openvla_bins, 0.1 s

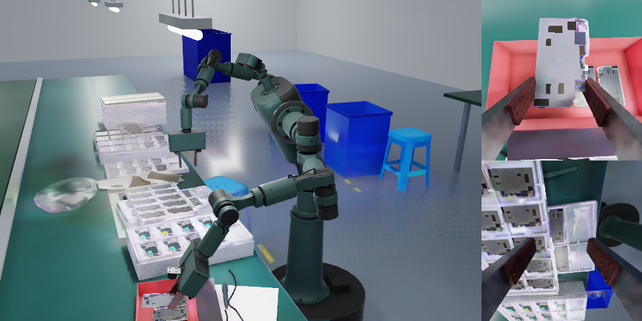R -227 14 1990, 0 94 35, 95 -10 28, 56. L -179 365 1230, -53 81 23, -13 -34 93, 47. Base. Head 11 62. Camera 871, 0 -94 -34

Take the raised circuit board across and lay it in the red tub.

128 128 128 128 128 128 161 136 131 121 128 125 127 11 128 128 128 128 128
